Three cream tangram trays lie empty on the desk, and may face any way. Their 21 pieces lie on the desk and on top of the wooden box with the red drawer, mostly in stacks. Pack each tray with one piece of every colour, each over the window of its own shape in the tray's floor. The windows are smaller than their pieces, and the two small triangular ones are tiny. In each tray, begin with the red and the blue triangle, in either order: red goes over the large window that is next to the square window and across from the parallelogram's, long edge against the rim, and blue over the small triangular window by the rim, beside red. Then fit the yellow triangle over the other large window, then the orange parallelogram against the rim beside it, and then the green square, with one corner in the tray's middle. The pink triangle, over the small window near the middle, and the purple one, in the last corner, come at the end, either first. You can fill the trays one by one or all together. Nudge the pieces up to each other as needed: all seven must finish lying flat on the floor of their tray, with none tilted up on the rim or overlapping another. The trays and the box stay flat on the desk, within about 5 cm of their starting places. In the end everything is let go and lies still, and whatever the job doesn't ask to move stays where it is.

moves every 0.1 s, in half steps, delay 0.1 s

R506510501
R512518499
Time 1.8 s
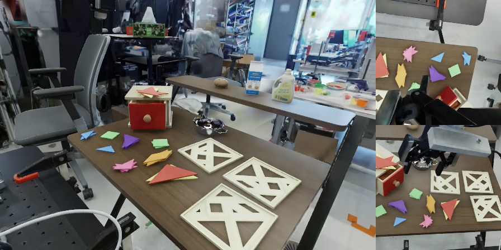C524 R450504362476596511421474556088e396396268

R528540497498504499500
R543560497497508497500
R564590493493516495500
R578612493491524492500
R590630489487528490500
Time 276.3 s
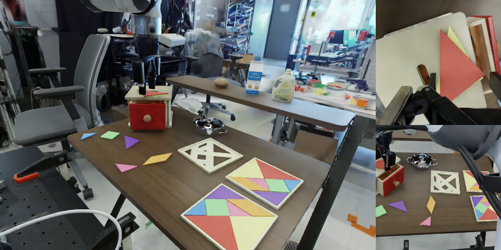C524 R470551424498600501474501403071e436431322

R504508500495502496500
R503504499497504497500
R503500499497504497500
R503500499497504497500
R503500499497504497500
R502500496497504497460
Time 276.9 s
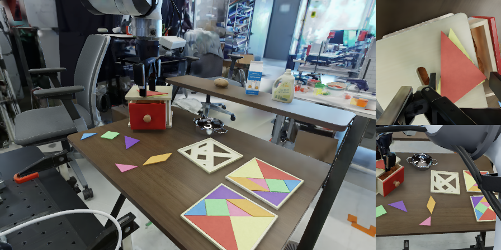C524 R470552424498600501474501403071e437432323

R502500496497502497460
R502500496497502497460
R500500496497500497460
R500500496498500499460
R500500496498500499460
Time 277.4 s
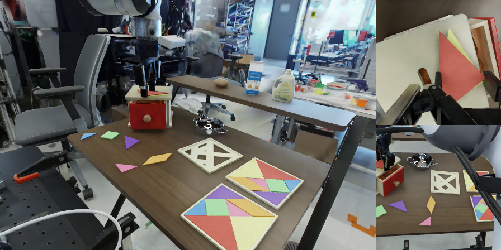C524 R471552425500600501473501404059e436432323

R499500493
R499500493
R499500493
R499500493
R499500493
R499490493
R499478493
R512458483497516501490
R523438477500534500490
R552442451502566501490
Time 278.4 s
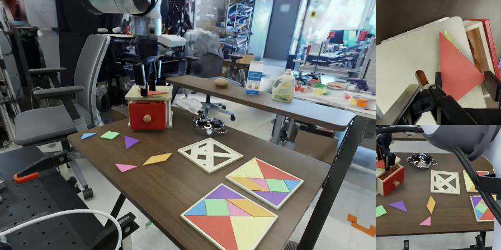C524 R472551423501600499469499405059e436431323

R576454426504590502490
R591488402503604503490
R597516388503612503490
R597542390505614502490
R595558398508616501490
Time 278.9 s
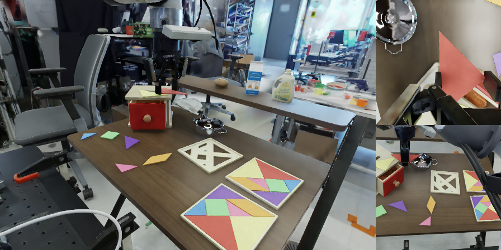C524 R489547408501600496422498438059e436427318

R593566403509616500490
R592568409509616500490
R594574415510616498490
R597578418510616498490
R590576428510616498490
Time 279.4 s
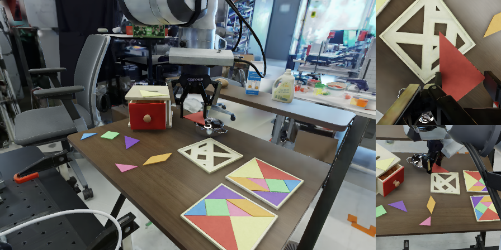C524 R509559387500600495400501508059e441429316

R585574437510618498490
R569566456510604498490
R558560473510588498490
R542550494508564497490
R529542508507546499490
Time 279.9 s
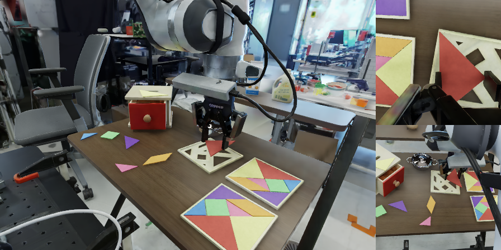C524 R521570372499600496426502567059e445435317

R519536517507528499490
R515532520508516497490
R513526519508510497490
R512524516506506496490
R512518516505504498490
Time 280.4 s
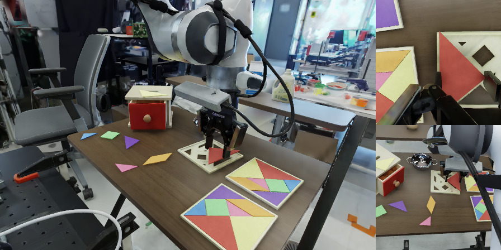C524 R522575372499600497437502577059e447438318

R512514516505504498490
R513510515505502498490
R511510514505502498490
R512510512505502498490
R510510511505502498490
R510510511505502498490
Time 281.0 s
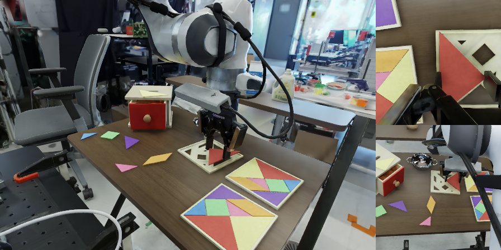C524 R523576372499600497437501578059e447439319

R508508508
R505506504
hold
hold
hold
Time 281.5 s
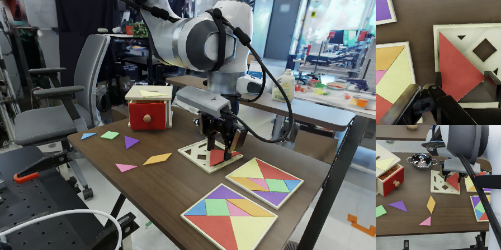C524 R524578374500600499438501579059e448441320

hold
hold
hold
hold
hold
hold
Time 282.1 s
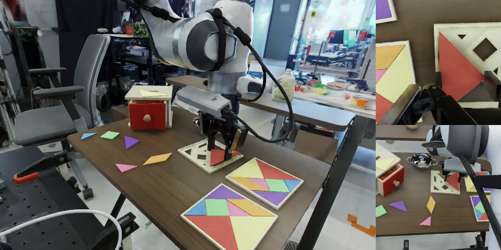C524 R524578374500600499438501578059e448441320

hold
R497498501
R496498500
R496498500
R496498500
R496498500
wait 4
R497502497
R498508495500498500490
R498510495
R498512495
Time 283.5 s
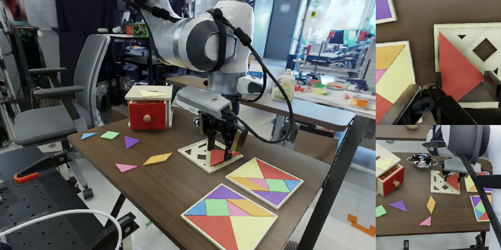C524 R524578374500600499438500578059e448441319

R498510495
R499510497
R499508497
R501508498
R501508498
R501508498
R500506500
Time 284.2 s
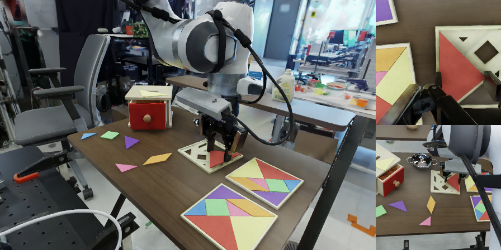C524 R524578373500600499437500578059e448441319

R500506500
R502504501
hold
hold
hold
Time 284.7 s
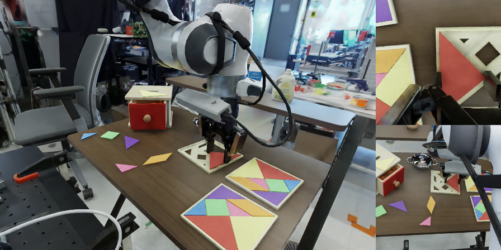C524 R524579373500600500437500578059e448441319

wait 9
R503500503
R503500503
hold
hold
hold
hold
hold
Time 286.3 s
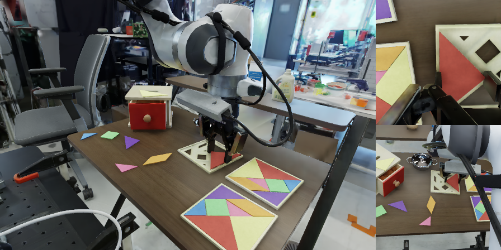C524 R524579373500600500437500578059e449441319

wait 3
R497500497
R497500497
R497500497
R497500497
R497500497
R497500497
R497500497
R497500497
R497498497
hold
hold
R499498497500500500514
R499498497500500500507
R499498497500500500507
hold
hold
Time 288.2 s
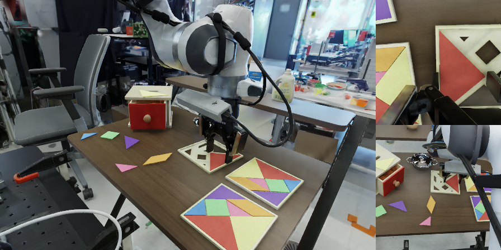C524 R524579373500600499437500578065e449441319

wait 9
R500486500
R500476500
R481460505500496500487
R461450509499492502487
R420456517499484502490
R388464527499480502500
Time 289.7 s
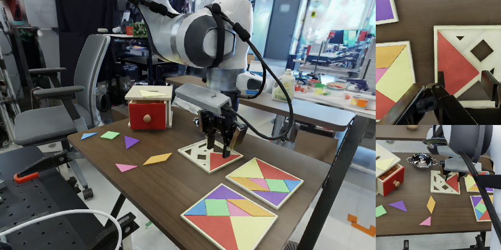C524 R522575374500600500436500577052e446438319

R358478534500476500500
R346488537501474498500
R346494537502474496500
R347496535502476496500
R351494535502480496500
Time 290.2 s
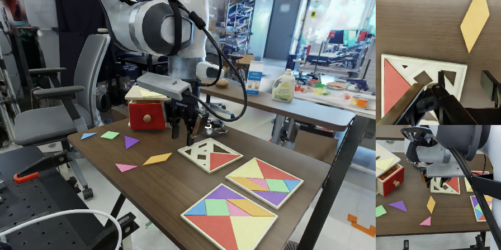C524 R497572381498600499425499566052e436429320

R355492537502482495500
R357492538502486495500
R356492539504488495500
R355492541504494495500
R357494542504498495500
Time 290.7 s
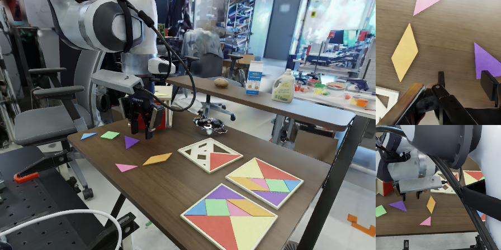C524 R468572388498600498417500556052e425423322

R357494542504500495500
R358494545504502495500
R365494543504504495500
R374496543506504496500
R395502539506504496500
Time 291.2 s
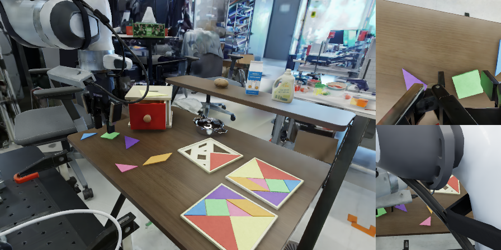C524 R440572394498600497416500554052e414420324

R413508534505504498500
R442516527503504497500
R465522524503504497500
R487532520505504498500
R498540519505504498500
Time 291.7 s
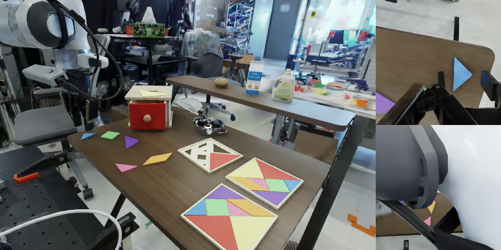C524 R425572397499600497416500554052e407420326

R501544518505504498500
R500542520505504498500
R501536522505504498500
R500530524505504498500
R501522527505504498500
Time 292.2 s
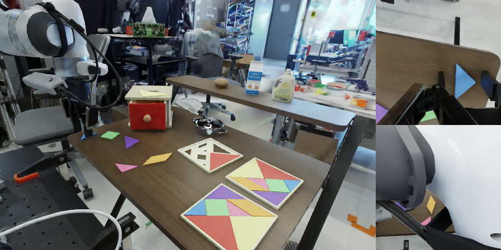C524 R425577396499600497416501554052e407422328

R501516527505504498500
R501514527505504498500
R501514529505504498500
R501514527
R500514524
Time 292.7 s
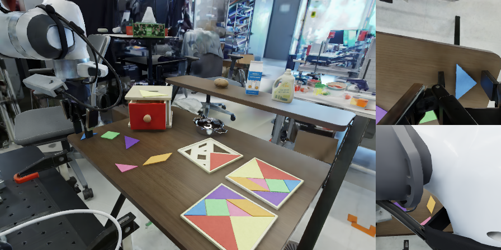C524 R425578397499600498416500555052e407423329

R498512519
R499508513
R499502506
hold
R501496498
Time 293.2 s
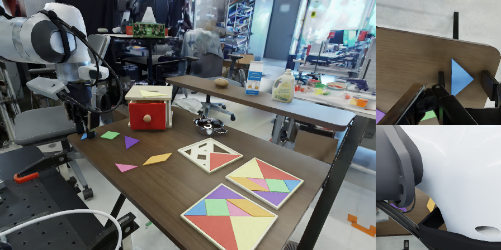C524 R425580400500600500417500556052e408425331

R501496498
R500496496
R500496496
R500496496
R500496496
R500496496
R500496496
R500496496
R500496496
R500496496
R500496496
R500496496
R500496496
R500498496
R500498496
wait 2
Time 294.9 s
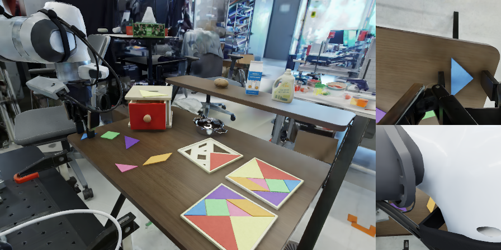C524 R425579400500600500417500556052e408425331

hold
hold
hold
R500502500500498500460
R499502502500498500460
R499502502500498500460
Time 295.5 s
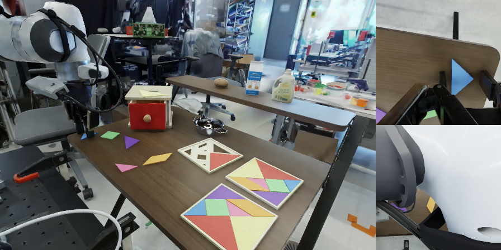C524 R425579400500600500417500556044e407425330

R499502502500500500460
R499502502500500500470
R499504502500500500472
R499504502500500500472
R499504502500500500472
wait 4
R500492500
R500482500
R513464490500512500490
R526446481500524500490
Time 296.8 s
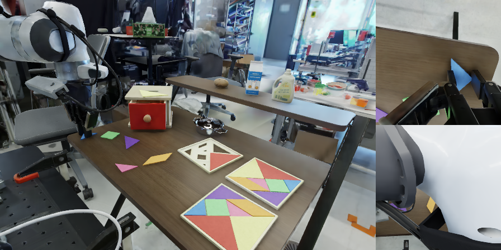C524 R425579400500600500417500556028e407424330

R555442454499546502490
R576446431499562502490
R598458412498572504490
R608472403498578504490
R616480409498580504490
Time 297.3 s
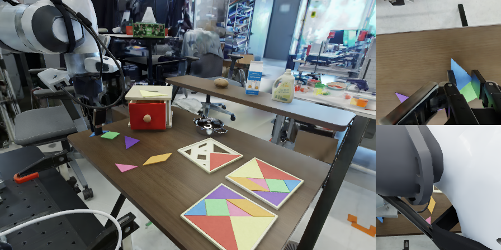C524 R438573392501600500437501577028e409420325

R621484418500582504490
R627486435501582503490
R630488448503582503490
R631488459502582505490
R634492469502582505490
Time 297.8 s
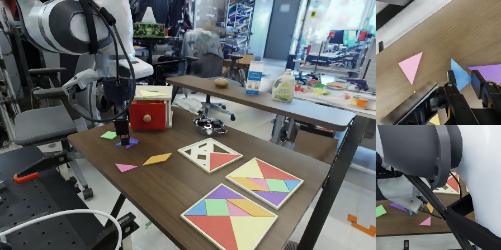C524 R464572377502600499482501598028e416418322

R641496477500582504490
R646504481500582504490
R648510482500580504490
R650514483500580504490
R640516485500582504490
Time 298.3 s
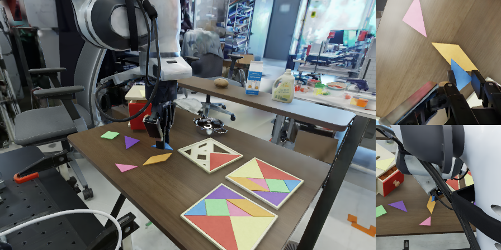C524 R490569370501600500531500595028e423421321

R629518489501582503490
R605524496501572503490
R585528500501562503490
R559532506500546504490
R540532509500534504490
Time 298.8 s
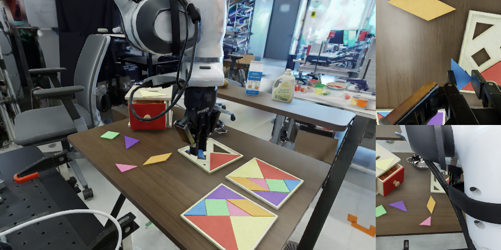C524 R510570365502600500569499573028e430429325

R524532510500522504490
R516530509502514505490
R509526508502510505490
R509522508502508505490
R509516508503508503490
